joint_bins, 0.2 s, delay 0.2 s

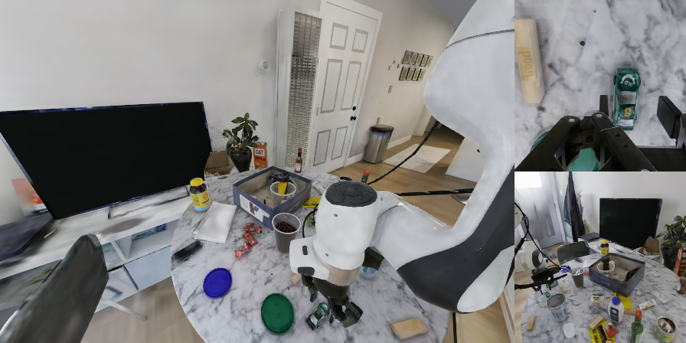R joints 20 28 13 -138 -23 164 -29, 376 279 41, -2 -2 -100, -99 14 2, 51. Camera 330 533 530, 65 -61 -44, -69 -72 -3

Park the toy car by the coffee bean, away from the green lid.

127 128 129 128 130 128 125 144
